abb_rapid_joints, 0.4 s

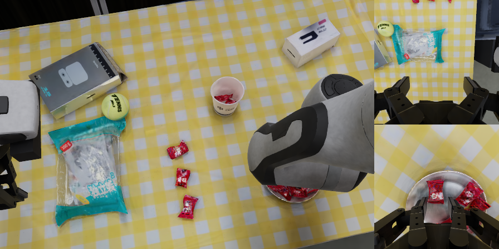R joints 28 11 -22 -161 23 169 -9, 358 -243 27, -2 1 -100, -78 -62 1, 35. L joints 0 -41 1 -154 0 113 45, 332 252 321, 2 -2 -100, -100 -1 -1, 85. Camera 114 35 880, 40 -6 -91, -16 -99 0
T_ROB_R: MoveAbsJ [28.3,10.8,-21.7,-160.7,23.2,168.8,-9.5], vmax, fine, tool0;
T_ROB_R: g_MoveTo 35.2;
T_ROB_L: MoveAbsJ [-0.2,-41.2,1.1,-153.7,-0.2,113.3,45.3], vmax, fine, tool0;
T_ROB_L: g_MoveTo 85.0;

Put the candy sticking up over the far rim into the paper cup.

T_ROB_R: MoveAbsJ [26.0,11.8,-19.4,-160.3,25.7,170.5,-12.6], vmax, fine, tool0;
T_ROB_R: g_MoveTo 35.3;
